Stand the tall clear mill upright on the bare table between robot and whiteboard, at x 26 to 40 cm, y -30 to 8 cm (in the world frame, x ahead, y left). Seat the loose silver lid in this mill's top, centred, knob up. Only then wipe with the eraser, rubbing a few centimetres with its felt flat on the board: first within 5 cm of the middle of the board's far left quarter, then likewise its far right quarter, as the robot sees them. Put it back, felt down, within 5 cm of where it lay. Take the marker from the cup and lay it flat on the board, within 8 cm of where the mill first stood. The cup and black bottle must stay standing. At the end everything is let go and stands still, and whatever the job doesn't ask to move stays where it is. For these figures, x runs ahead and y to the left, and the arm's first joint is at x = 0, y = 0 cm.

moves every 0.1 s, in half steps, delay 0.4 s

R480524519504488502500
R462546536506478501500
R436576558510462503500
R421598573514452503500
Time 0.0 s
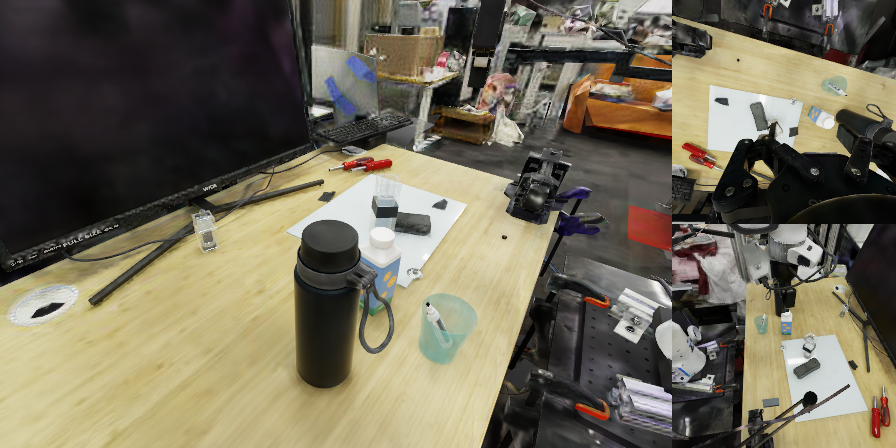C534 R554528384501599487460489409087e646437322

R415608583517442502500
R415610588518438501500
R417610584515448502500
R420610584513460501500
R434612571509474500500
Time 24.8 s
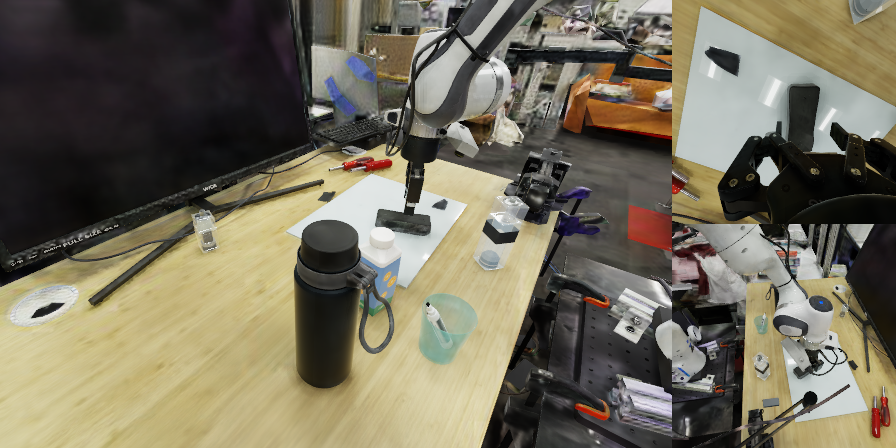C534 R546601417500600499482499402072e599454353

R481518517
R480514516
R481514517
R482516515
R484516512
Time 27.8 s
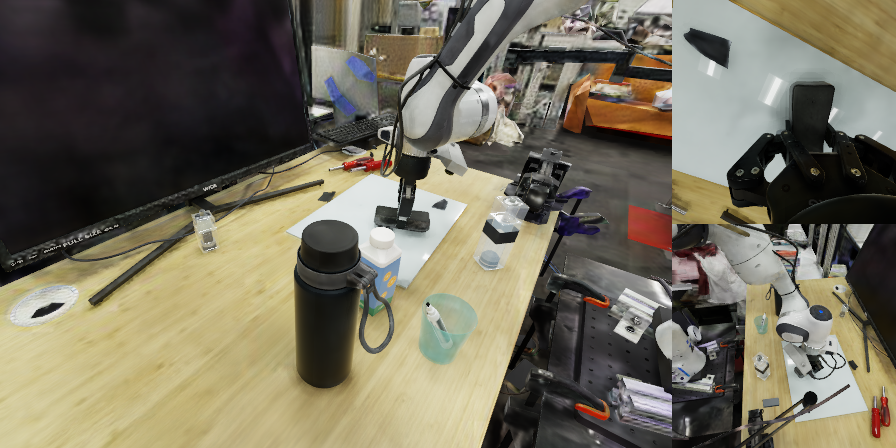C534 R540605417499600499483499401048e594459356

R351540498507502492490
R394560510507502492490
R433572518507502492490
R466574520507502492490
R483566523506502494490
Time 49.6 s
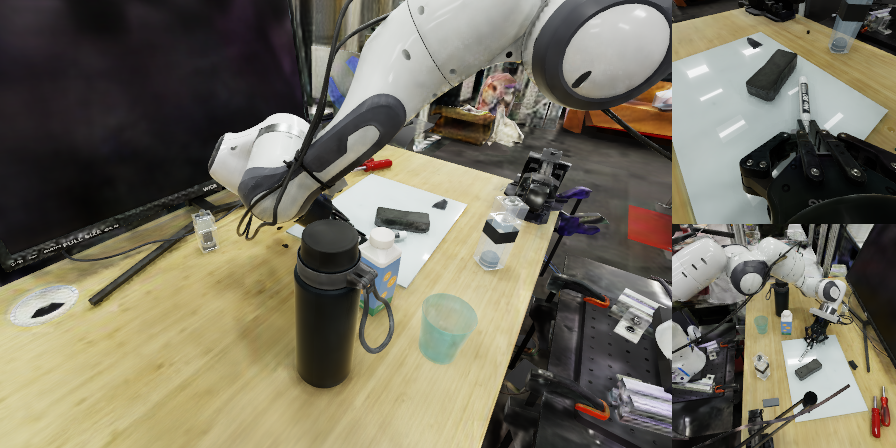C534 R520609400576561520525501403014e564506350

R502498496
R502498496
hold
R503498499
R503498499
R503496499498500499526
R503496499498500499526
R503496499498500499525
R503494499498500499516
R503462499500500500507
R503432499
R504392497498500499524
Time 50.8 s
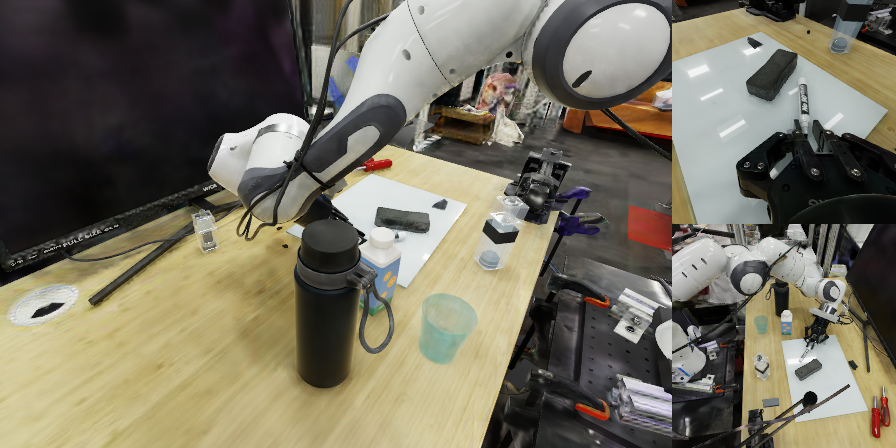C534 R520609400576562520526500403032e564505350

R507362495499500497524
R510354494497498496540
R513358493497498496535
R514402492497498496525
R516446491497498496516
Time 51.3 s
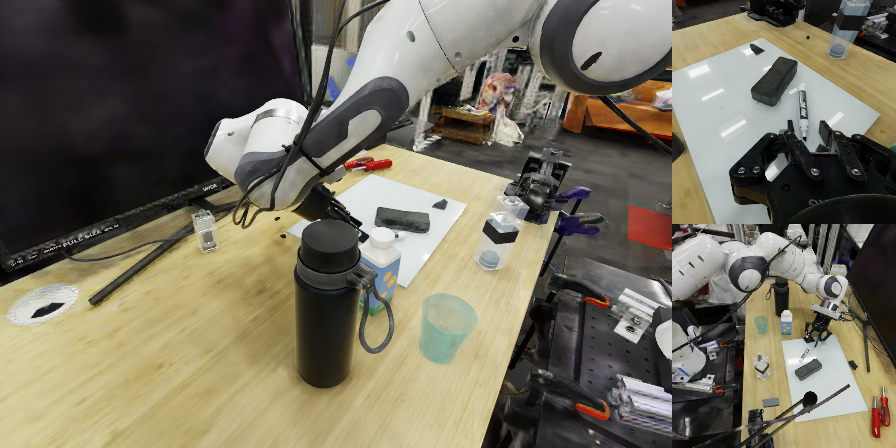C534 R519599400576562520525501403052e565500349

R516480491498498495507
R516496493498498495500
R513500493
R509498496
R505494496
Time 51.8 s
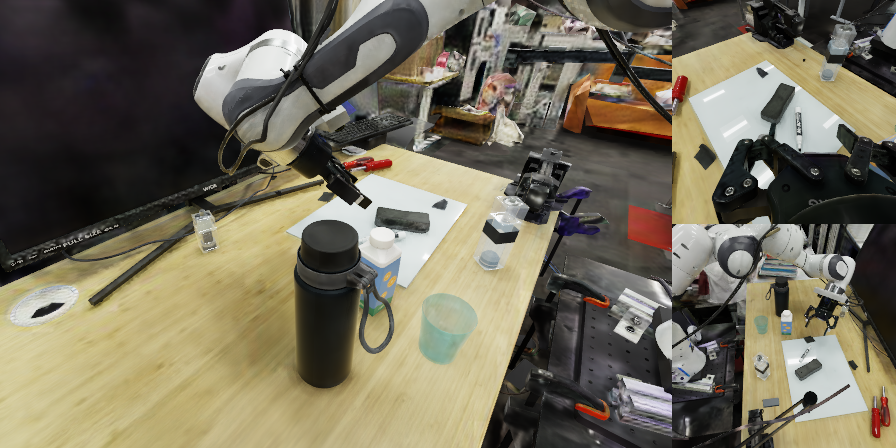C534 R519582400575563520525501403087e568489348

R501492498
R501492498
R502492501
R504494502
R503498504
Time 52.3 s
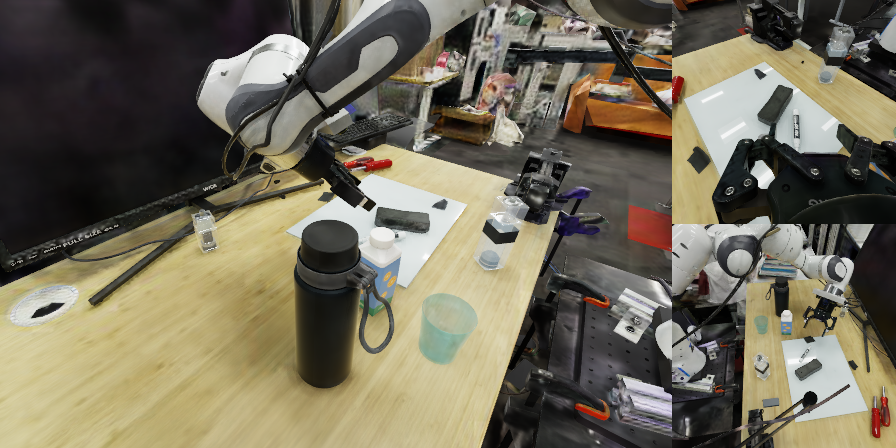C534 R520583399576562520525500403087e568488348

hold
hold
hold
hold
hold
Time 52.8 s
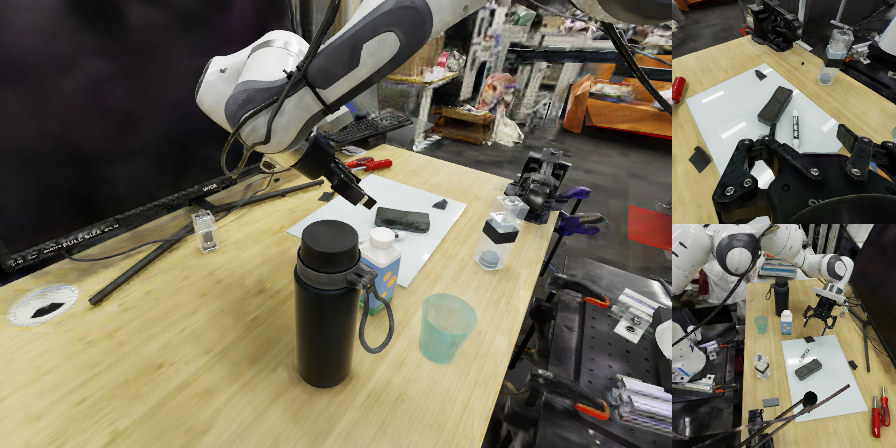C534 R521581399576562520526500403087e568488348

hold
hold
hold
hold
hold
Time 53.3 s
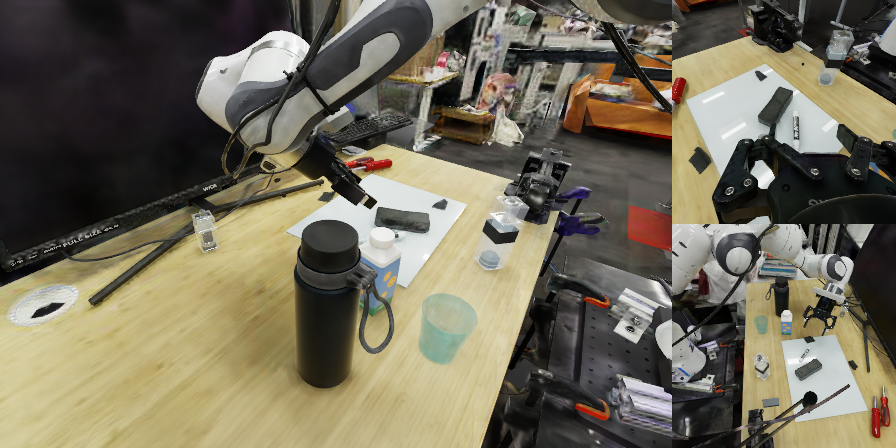C534 R521581399576561520526500403087e568488347

hold
hold
hold
hold
hold
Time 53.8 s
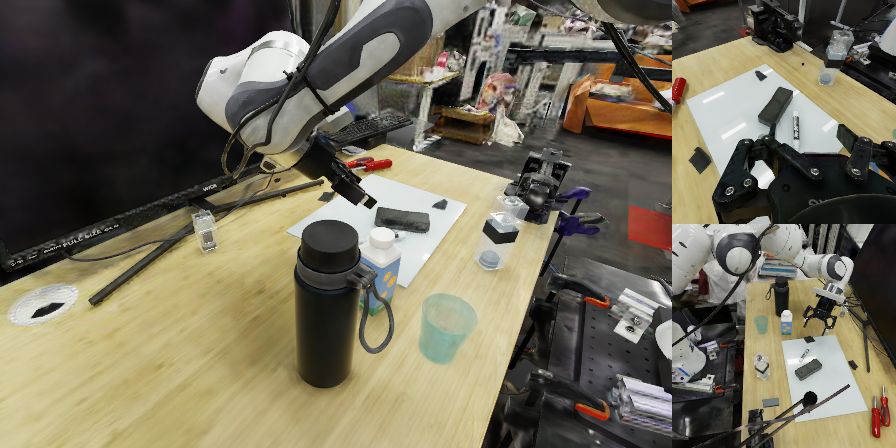C534 R521581399576561520526500403087e568488347

hold
hold
hold
hold
hold
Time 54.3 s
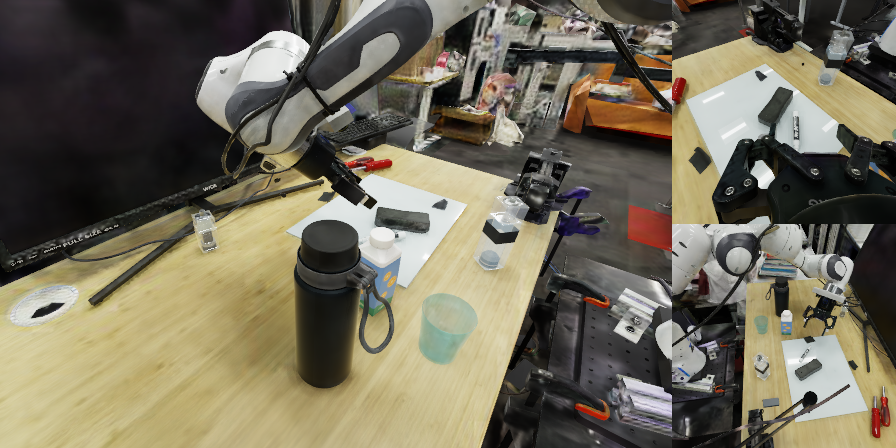C534 R521581399576561520526500403087e568488347

done
